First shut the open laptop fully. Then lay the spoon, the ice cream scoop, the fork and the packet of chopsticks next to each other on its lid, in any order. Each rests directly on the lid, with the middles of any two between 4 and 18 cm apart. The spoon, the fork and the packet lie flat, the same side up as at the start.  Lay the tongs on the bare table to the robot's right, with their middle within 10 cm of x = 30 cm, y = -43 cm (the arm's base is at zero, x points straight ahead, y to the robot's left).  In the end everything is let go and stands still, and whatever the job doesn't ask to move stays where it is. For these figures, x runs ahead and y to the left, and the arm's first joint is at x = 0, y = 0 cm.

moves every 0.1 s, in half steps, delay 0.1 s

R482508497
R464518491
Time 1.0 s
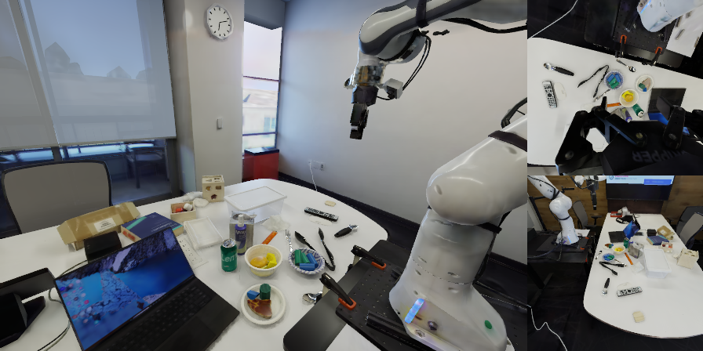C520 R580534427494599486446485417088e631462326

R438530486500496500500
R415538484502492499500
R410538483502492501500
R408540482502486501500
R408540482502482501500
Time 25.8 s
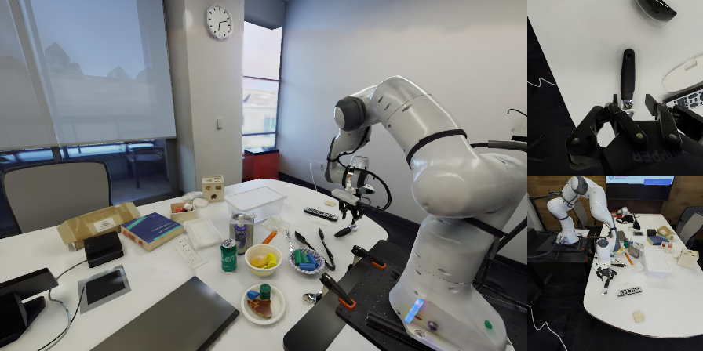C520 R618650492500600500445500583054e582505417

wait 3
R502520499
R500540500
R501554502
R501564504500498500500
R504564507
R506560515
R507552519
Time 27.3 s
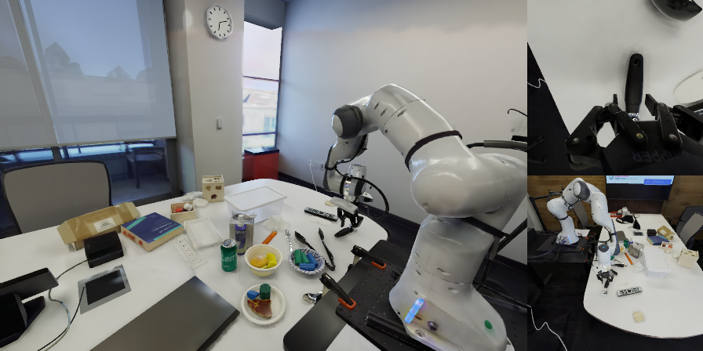C520 R617661490501600499444501583054e582511419

R505534517
R505532517
R503528518
R503524518
R505522517
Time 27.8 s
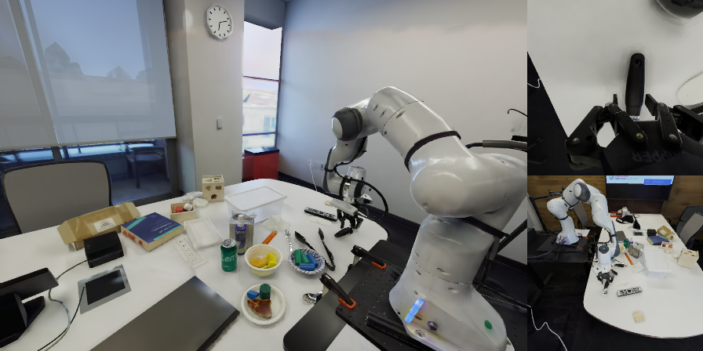C520 R617663490501600499444501583054e583513420

R505522517
R504522515
R506520513
R505516509
R502510506
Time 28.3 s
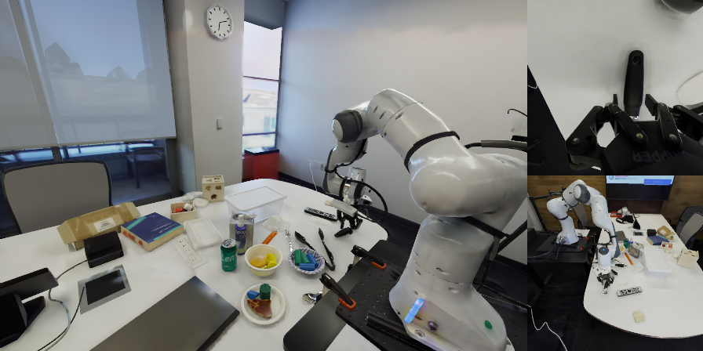C520 R618665492500600500444500583054e584515421

R499502504500500500460
R496498501500500500460
R498496499500500500460
R497496497500500500460
R499496496500500500465
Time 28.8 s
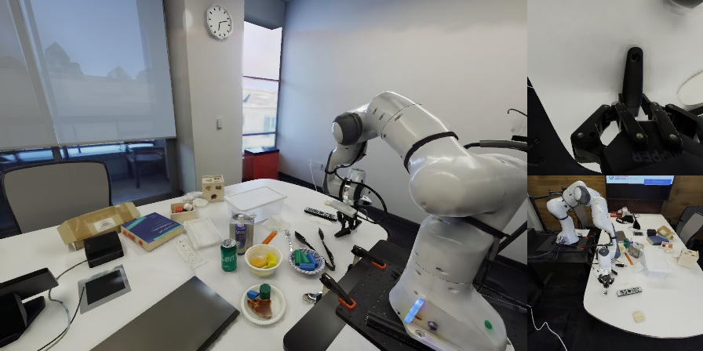C520 R618666493500600500444500583036e584516422

R499496496500500500465
R499496496500500500465
R499496496
R499496496
R499496496
R499496496
R499496496
R499496496
R499496496
R499496496
R499496496
R499496496
R499496498
R498496501
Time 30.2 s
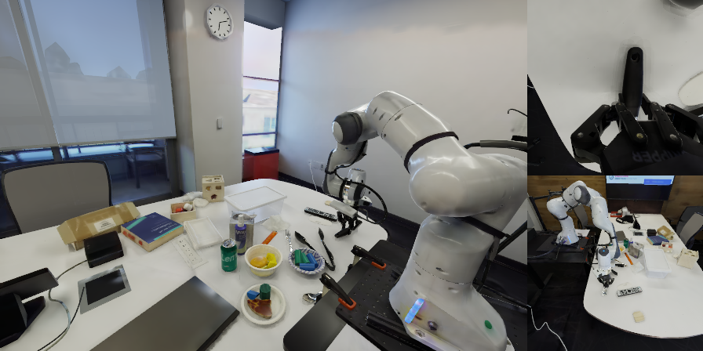C520 R618666492500600500444500583036e584516421

R499496502
R499496502
R501496502
hold
hold
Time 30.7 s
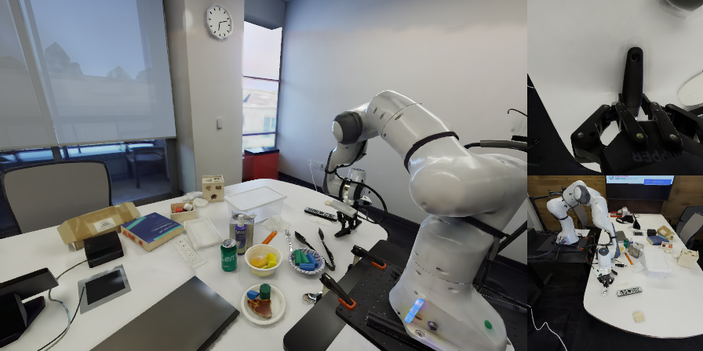C520 R617665492500600500444500583036e584515421

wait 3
R498480499
R495460495
R475430476
R455408456
R437412438
R430424428
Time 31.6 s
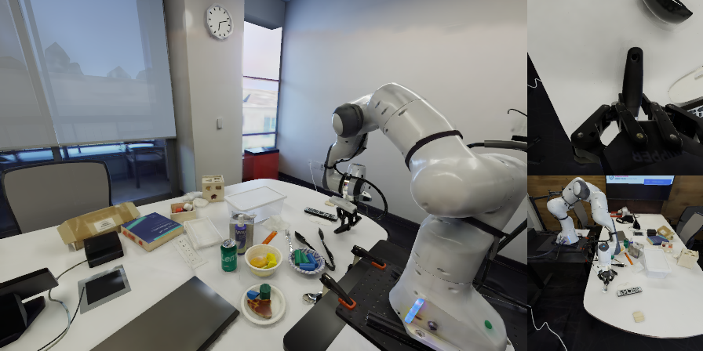C520 R613656489499600501443499582035e581507417

R431438424
R454458438
R457466441
R455470444
R446472440499504498490
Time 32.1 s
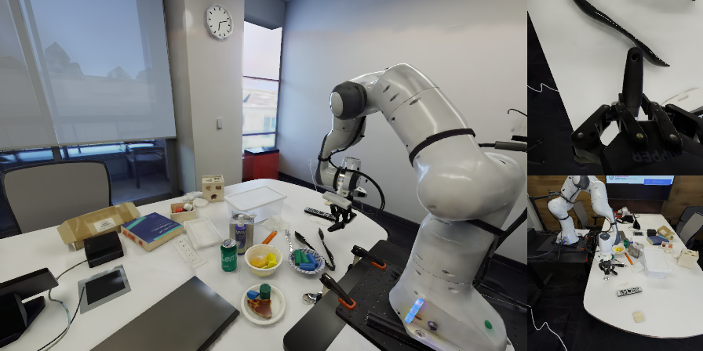C520 R601648477499600500442500581035e575495409

R454476455
R448476454501502498490
R445476453501500498490
R438476447
R449480458
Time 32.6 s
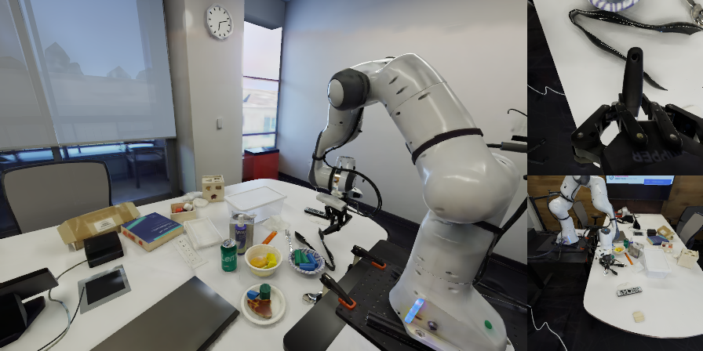C520 R591646468500600498440501580035e571490403

R444480455504502501490
R442482454504500501490
R434482448
R446484461502500499490
R441484458
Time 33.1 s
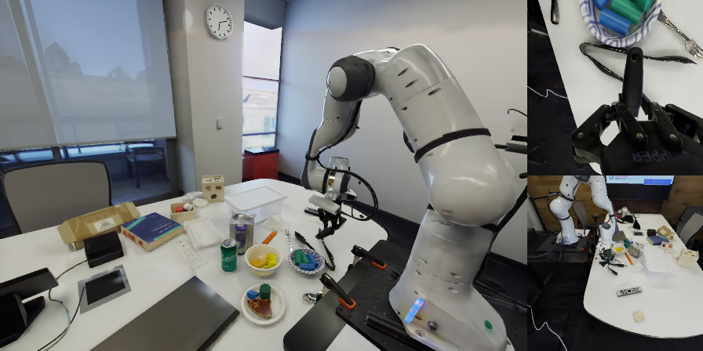C520 R579644456500600498438502578035e567485396

R438484457504500501490
R432484450504500501490
R446486461
R441484460504500501490
R439484459
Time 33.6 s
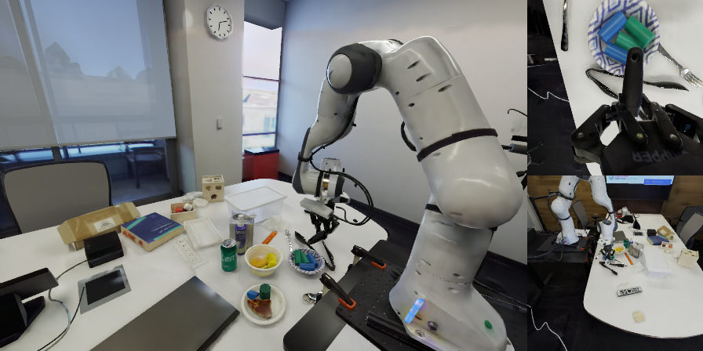C520 R569642446500600498435501576035e563482389

R431486453502500501490
R442488464
R439488461502500501490
R435488460
R429486453504500501490
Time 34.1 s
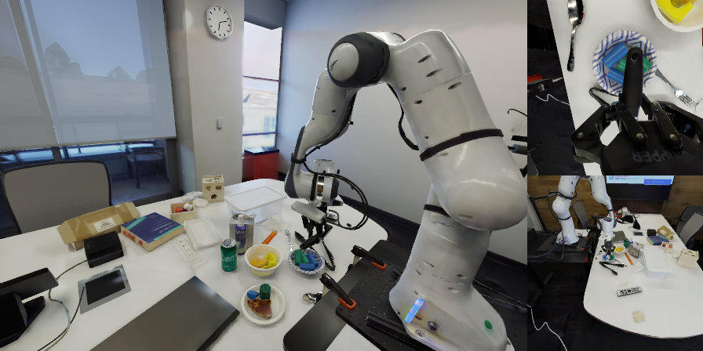C520 R558642437500600498433502574035e560479383

R440488465
R437488461
R434488458504502501490
R427488454502500501490
R438490463
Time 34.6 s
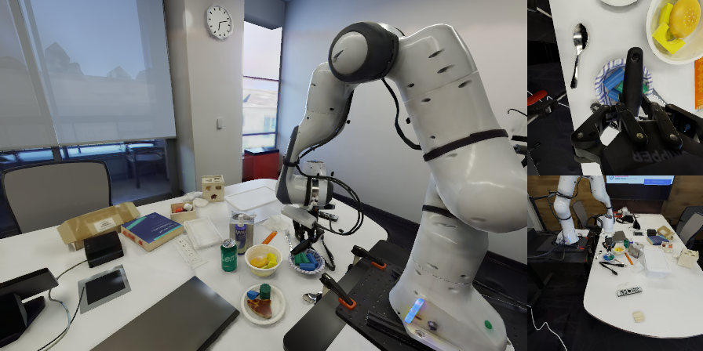C520 R547641427501600498431502572035e557478376

R436490462502500501490
R433490458
R425490454504500501490
R436490464
R435490460504498501490
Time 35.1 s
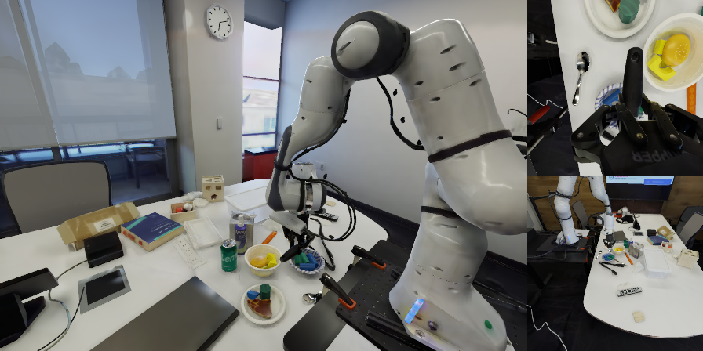C520 R535640417500600499429501570035e554477369

R433492458
R425492452502498499490
R436492464
R434494462502498499490
R430494463
